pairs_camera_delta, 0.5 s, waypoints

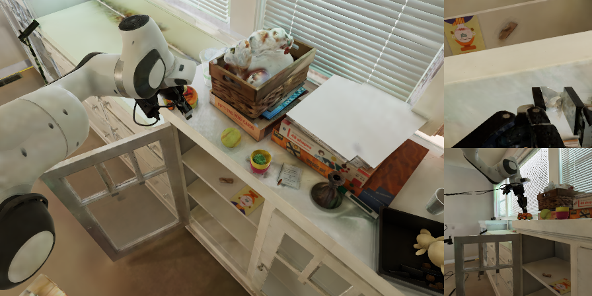R -112 -109 908, 24 46 85, -56 -65 51, 21. Camera 1081, 0 -63 -77

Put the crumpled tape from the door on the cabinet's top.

position x=+49 y=+4 z=+25 rotation rx=+1.4 ry=-0.7 rz=-6.1 grip=-21
